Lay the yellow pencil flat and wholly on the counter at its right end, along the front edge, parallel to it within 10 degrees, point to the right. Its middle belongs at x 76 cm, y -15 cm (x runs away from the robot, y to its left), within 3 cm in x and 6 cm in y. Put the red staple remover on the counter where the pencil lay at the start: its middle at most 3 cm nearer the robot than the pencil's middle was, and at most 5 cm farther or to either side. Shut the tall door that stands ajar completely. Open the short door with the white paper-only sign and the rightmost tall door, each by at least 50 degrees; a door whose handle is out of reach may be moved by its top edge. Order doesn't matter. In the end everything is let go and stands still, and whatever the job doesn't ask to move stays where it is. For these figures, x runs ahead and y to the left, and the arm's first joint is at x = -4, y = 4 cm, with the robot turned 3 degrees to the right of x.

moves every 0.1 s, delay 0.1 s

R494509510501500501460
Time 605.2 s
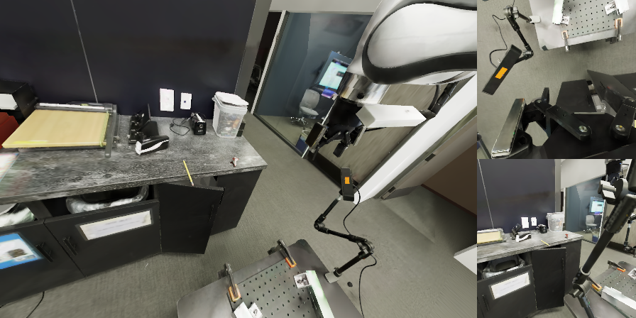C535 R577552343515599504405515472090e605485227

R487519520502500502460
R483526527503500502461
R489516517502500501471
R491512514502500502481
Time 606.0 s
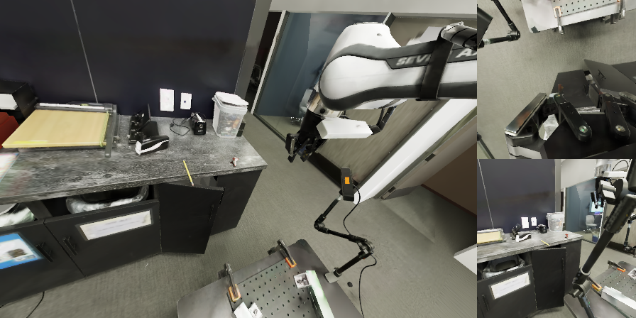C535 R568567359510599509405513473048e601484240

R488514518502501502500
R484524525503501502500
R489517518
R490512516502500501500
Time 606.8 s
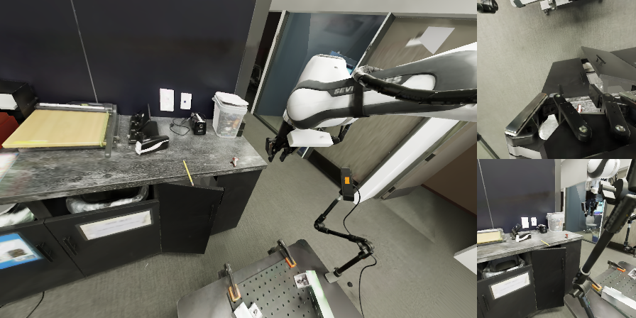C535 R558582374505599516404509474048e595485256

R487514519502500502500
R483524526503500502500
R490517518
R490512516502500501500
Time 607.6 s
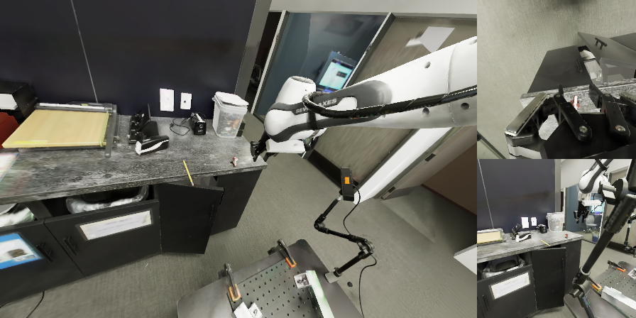C535 R548596390501598522403506475048e589490273

R488513519502500502500
R484524526503500503500
R489518518
R490513516502500501500
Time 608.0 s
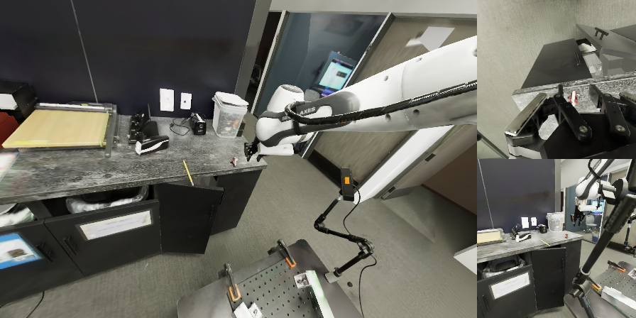C535 R543604398498597525403504475048e586494281

R488513519502500502500
R484524526503500502500
R490518518
R491513517502501501500
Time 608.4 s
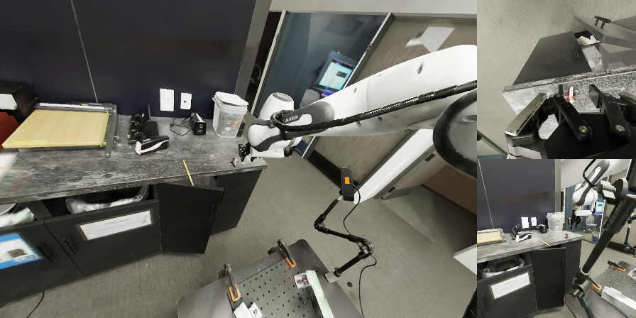C535 R538611406495596528403503475048e583500289

R490513520502501502500
R488524525502500502500
R491519519
R495510514502500501500
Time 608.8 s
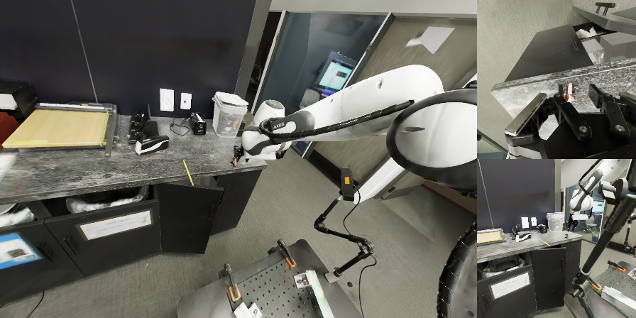C535 R534619414494595530403501476048e580507296

R496507512
R496513513
R496512512
R498506509501500501500
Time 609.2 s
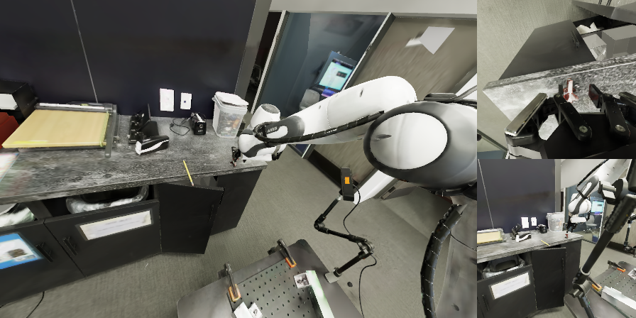C535 R533623419493595532403501476048e578511300

R499504506
R499505506
R497506507
R497505507
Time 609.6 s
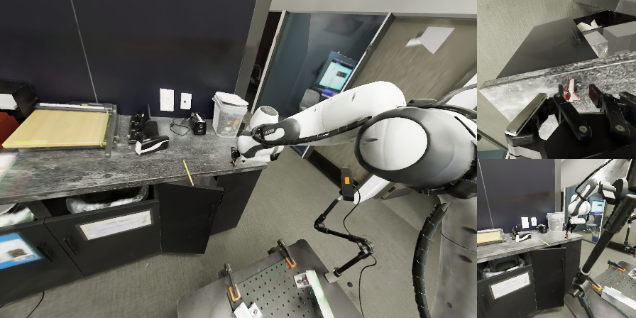C535 R532625421492594532403500476048e578514302

R497505506
R498503503
hold
hold
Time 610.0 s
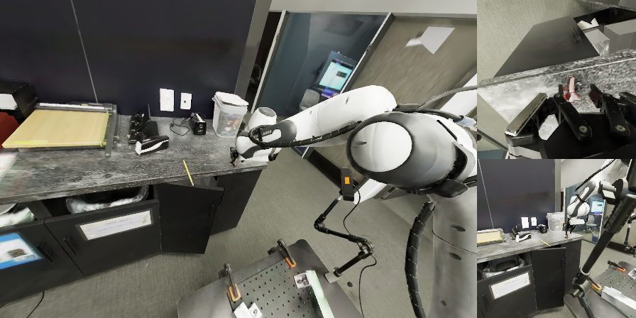C535 R532627423492594533403500476048e577516304

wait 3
R500503501501500501500
R500505502
R500508503
R500508503
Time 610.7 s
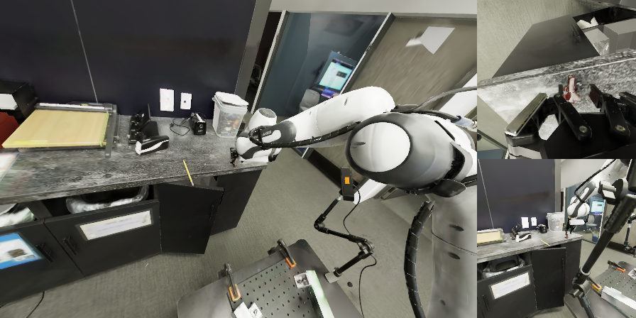C535 R532628423492594533403500476048e577517304

R499507504501501500500
R500507503
R500507503
R500505503
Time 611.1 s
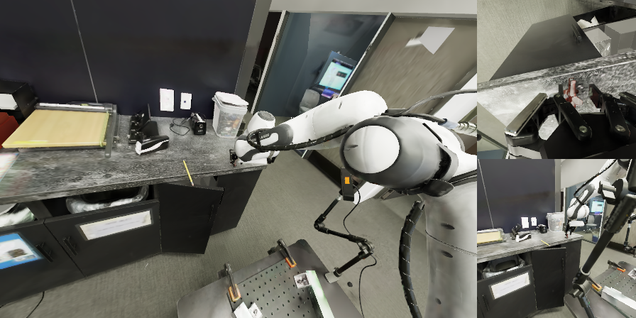C535 R532631424491594533403499477048e577519305

R500504504
R500506504
R500507504
R500508504
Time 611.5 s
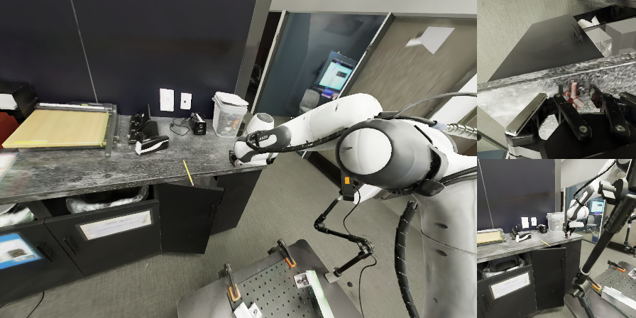C535 R531633425492594533403499477048e576520307

R500507504
R500507504
R499507504
R499507504
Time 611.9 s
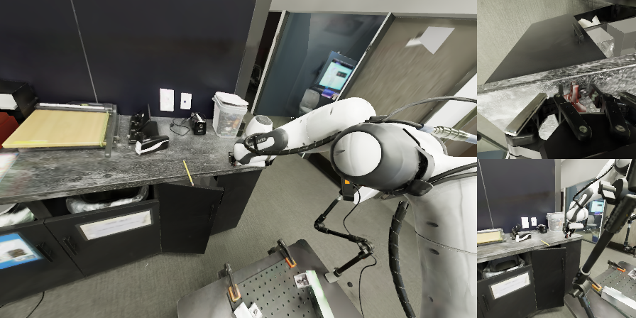C535 R531636426492594533403499477048e576523308

R499507504
R500507504
R500507504
R500506504
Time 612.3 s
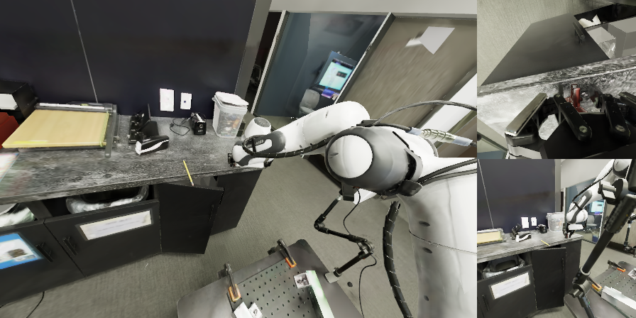C535 R531639427491594533403499477048e575525309

R500506504
R500507504
R500508504
R500509503
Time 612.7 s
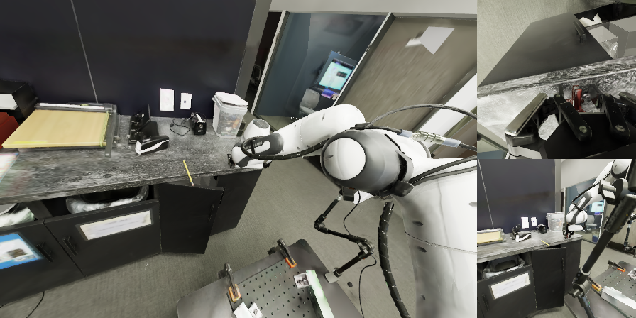C535 R531641428491594534403499477048e575527310

R500500500
R500500500
hold
hold
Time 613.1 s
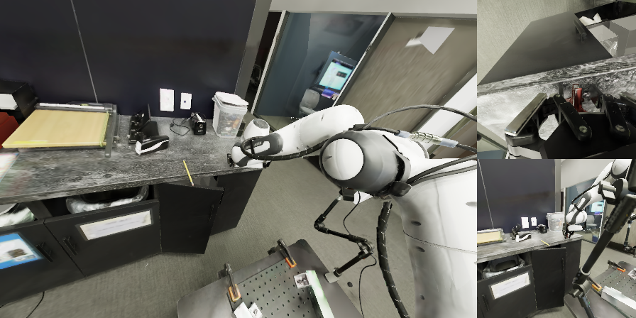C535 R530641429491594534403499477048e575527310

R500498499
R501496498
R501496498500500500460
R501498499500500500460
R501500500500500500460
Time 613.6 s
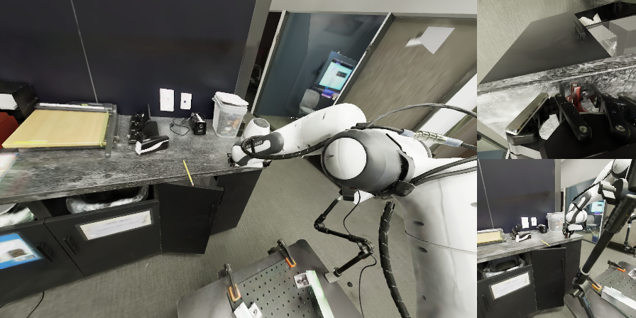C535 R530639428491594534403500477040e575526310

R501501500500500500465
R500501500500500500475
R500501500500500500484
R500500500500500500488
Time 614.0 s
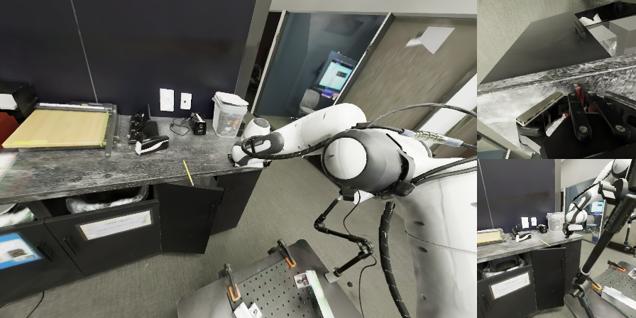C535 R531639428492594534403500477012e575526310

R500500500500500500488
R500500500500500500488
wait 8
R500482497
R499463495
R491458490500499500490
R483469487499497500490
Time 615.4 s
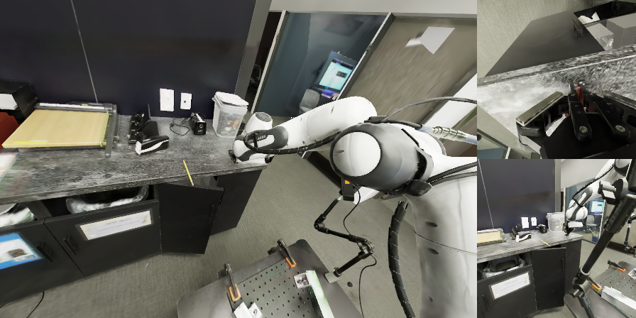C535 R530630428491594534403499476012e576522307

R473491487500494500490
R470497488500493500490
R474497490500494500490
R474497490500494500490
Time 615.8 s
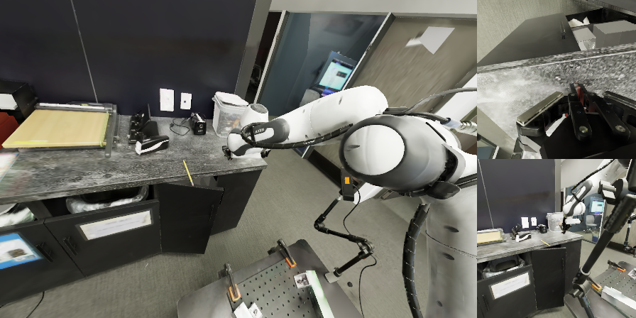C535 R518625422488594533405499468012e574518304

R472499489500494500490
R469500489500494500490
R469501489500494499490
R470501490500493499490
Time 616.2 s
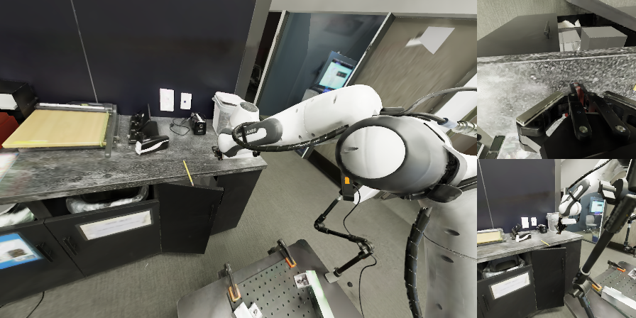C535 R506625417485594532408499460012e571519303

R470502490500494500490
R471505490500496500490
R472507491
R472506491
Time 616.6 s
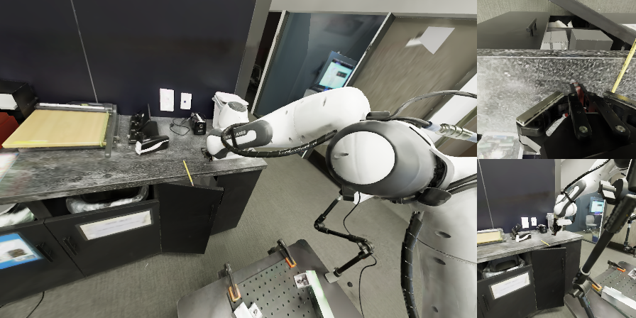C535 R493626412483594530412499453012e567521303

R484503496
R490503498
R490504497
R485505495
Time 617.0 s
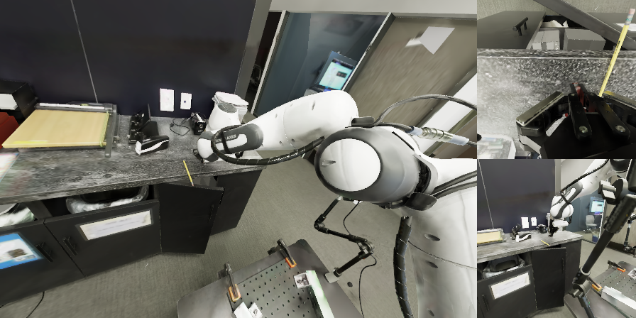C535 R486628409483594530412499453012e563524303

R488504497
R494502500
R495502499
R493502498
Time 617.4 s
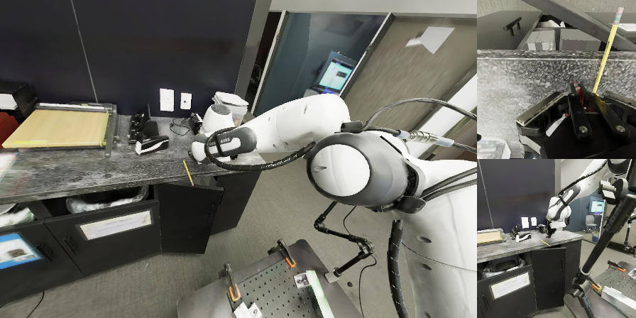C535 R482630408483594530412499453012e561526302

R493502498
R494502499
R496501500
R498500500
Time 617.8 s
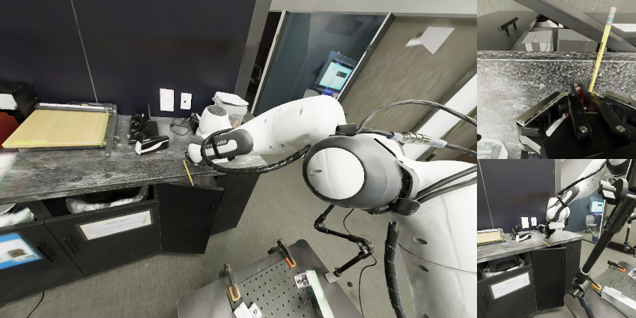C535 R479632407483594530412499453012e559527302

hold
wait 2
R501510496
R501521491501500500490
R500522494
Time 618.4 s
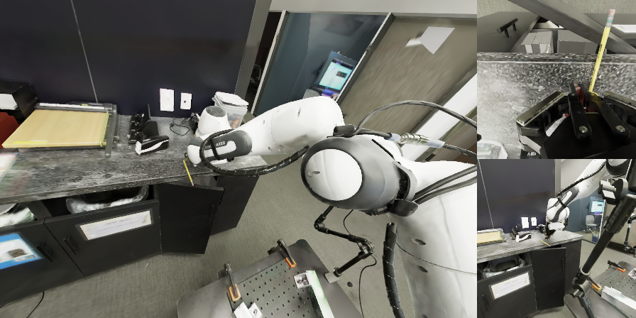C535 R479634405484594530412500453012e559528302

R500514499
R501502502500500500516
R500500501500500500516
R499500501500499500516
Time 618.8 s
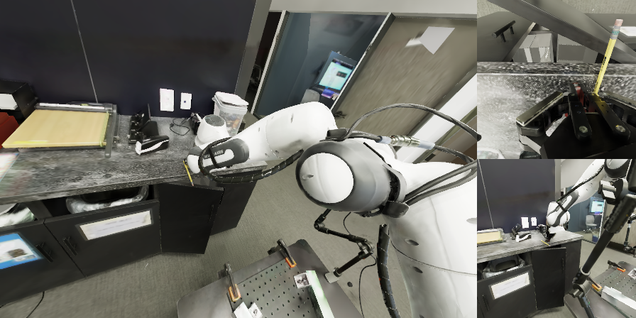C535 R479639404483594531412500453016e558529303

R499500500500499500508
hold
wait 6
R503483495
R506467489
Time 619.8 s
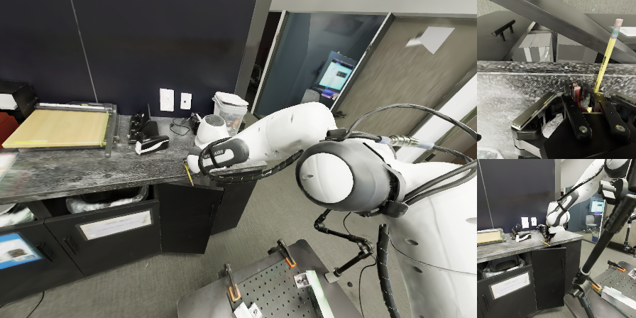C535 R479638404483594531412500452028e558528302

R502466483496500498500
R495480481492501496500
R488497489492500496500
R490501496495500497500
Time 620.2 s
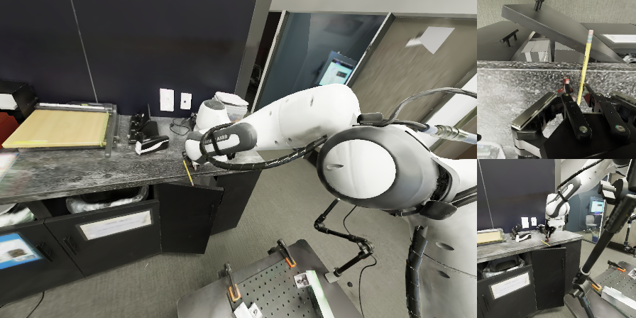C535 R478627398486596524412500452028e560522299

R494501497497500498500
R495500496497500498500
R494499496496500498500
R493500497496500498500
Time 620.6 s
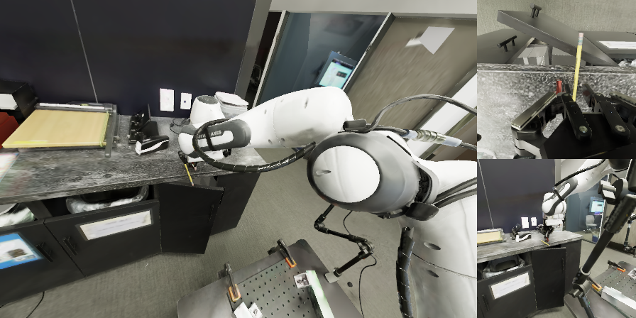C535 R475628396490598519412500452028e557525300

R494500498497500498500
R496500498
hold
hold
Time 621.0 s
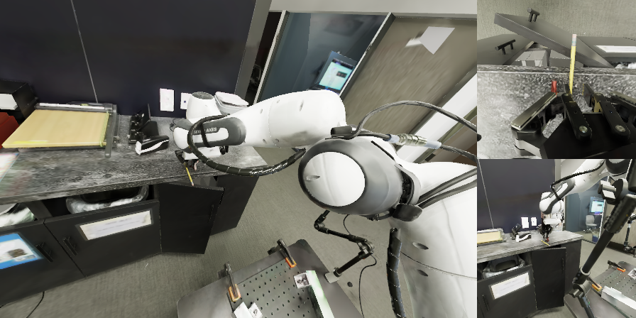C535 R473627395492598515412500452028e556528300

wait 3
R500510501
R499520503
R498526505500501500500
R497524505
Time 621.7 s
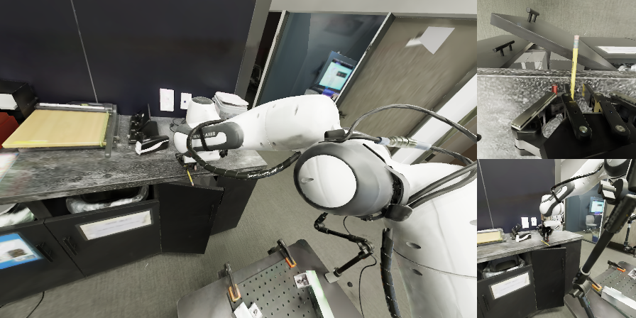C535 R474633396492599515412500452028e555530301

R497516504
R498512503
R499505503501500500472
R499501502501500500472
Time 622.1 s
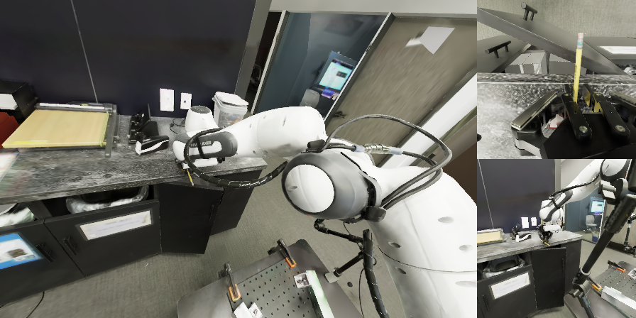C535 R473640397492599515412500453026e553536303

R500500501500500500475
R500500500500500500485
R501500500500500500493
R500500500500500500493
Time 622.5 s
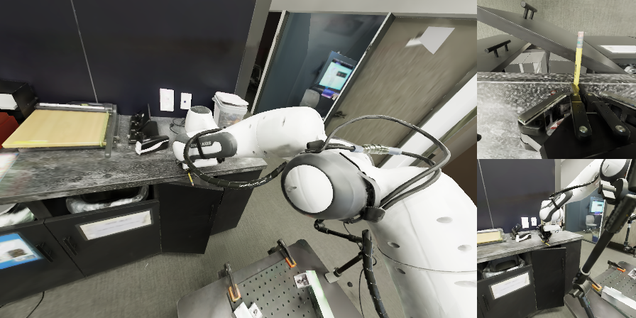C535 R473640397492598515412500453007e554535303

R500500500500500500493
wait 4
R500485500
R500470500
R500459502
R499461503
R498481503
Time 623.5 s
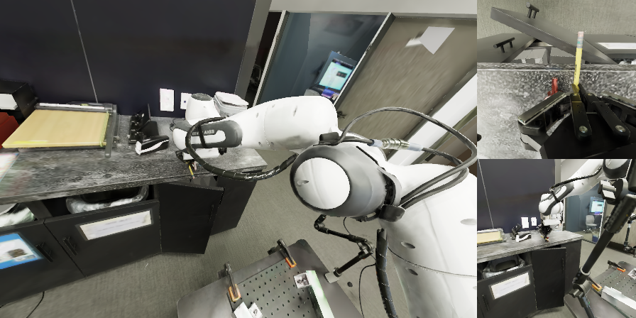C535 R472627398492598516412500453007e555531301

R499496500
R500503499
hold
hold
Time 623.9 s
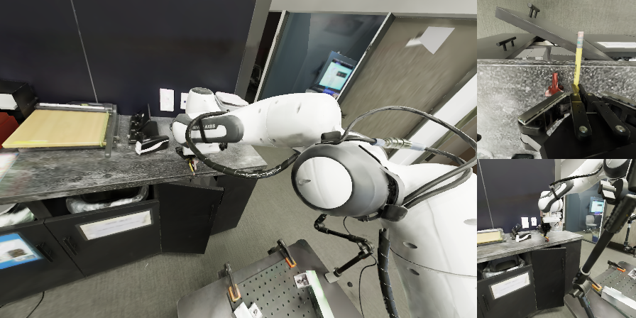C535 R472625398492598516412500453007e555531301

hold
hold
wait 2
R512497508500508501493
R525495516501515502493
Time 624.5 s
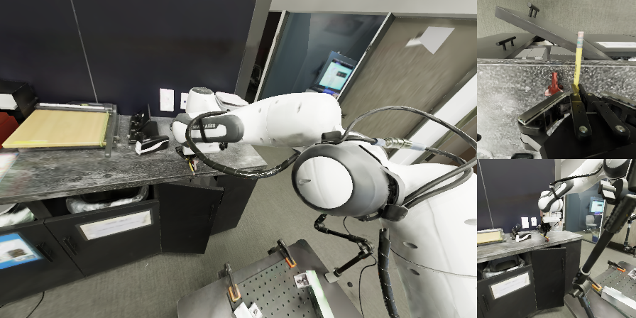C535 R473624399492598516411500455007e555530301

R521496512501510501493
R518497509500510502493
R520496512500515502493
R520496512501510501493
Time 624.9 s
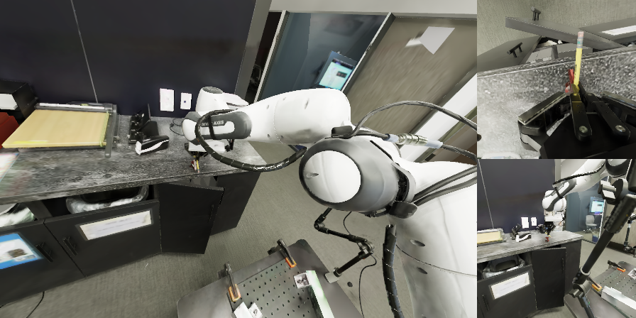C535 R482623405492598518404497473007e558527302

R519497511501510501493
R520498512501515502493
R519498511501510501493
R519498510501510502493
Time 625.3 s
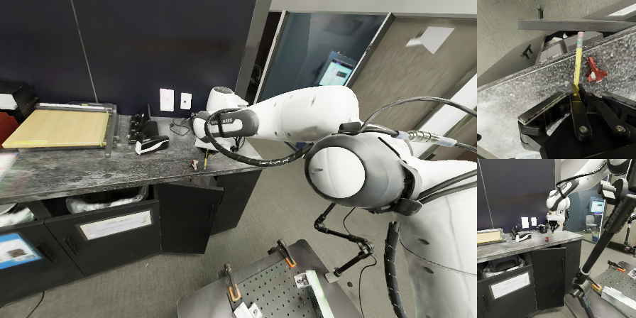C535 R491621411494598520401496491007e561525302

R522499512501515503493
R520500511501510501493
R519501510500510501493
R520502511500515502493
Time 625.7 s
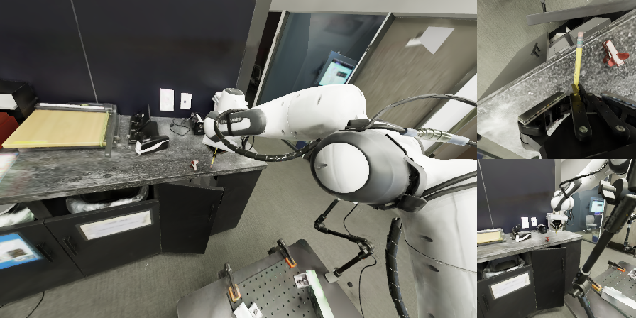C535 R500620415494597522401493508007e563524303

R520502511501510501493
R520502512501510502493
R521503512501515502493
R519502510500510501493
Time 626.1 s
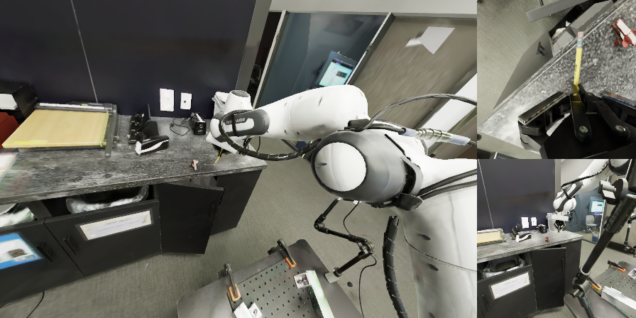C535 R508621420496597523404490527007e565524304

R518503510500510501493
R521504513501515502493
R519503512501510501493
R518503512501510502493
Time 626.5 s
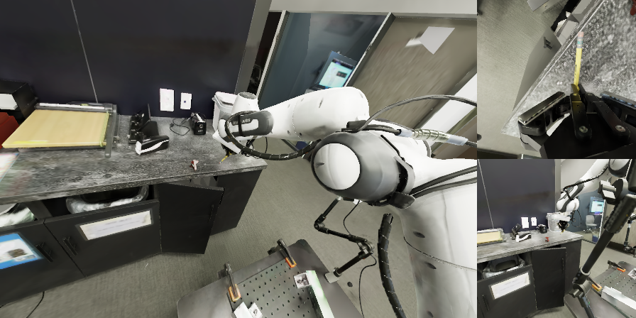C535 R518622425499597525411488543007e566524305

R521503513501515503493
R519503512501510501493
R518504512500510501493
R520503514500515502493
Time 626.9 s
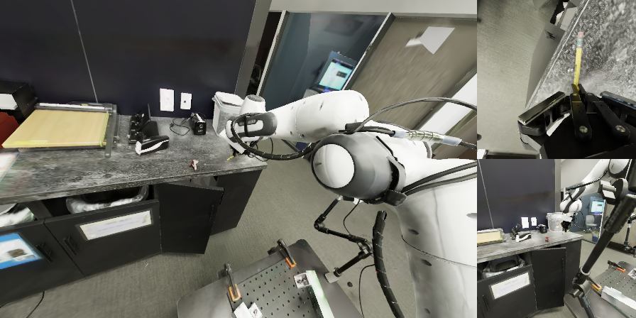C535 R526623430500597526420485558007e568526306

R519502512501510501493
R518505511501510501493
R520506512501515502493
R519505511500510501493
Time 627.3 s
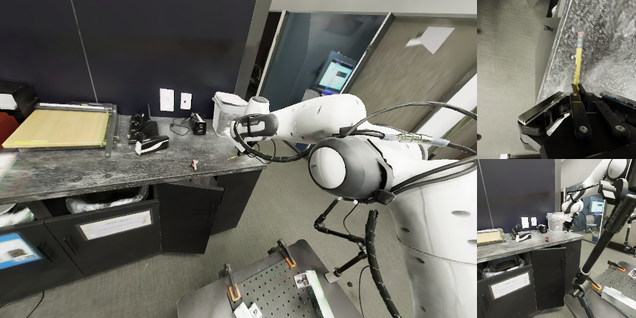C535 R535624435502596526433482572007e569528308

R518509511500509501493
R516512510500513502493
R516512510501509501493
R511513508501506501493
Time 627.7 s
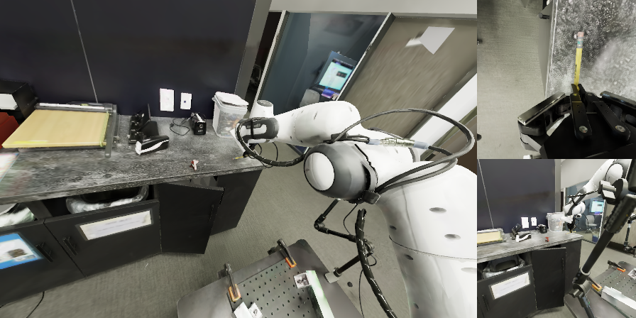C535 R544628439505596526446481582007e570532311

R507512505500506501493
R509515506500505500493
R508513506500504500493
R505508504501504500493
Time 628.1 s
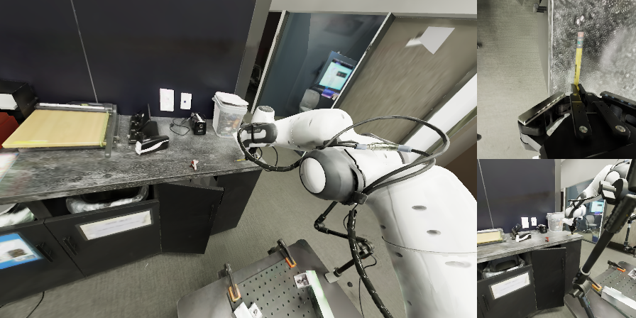C535 R548634442506596526453480586007e571536313

R503506503500503500493
R502505502
R501506502
R500506501
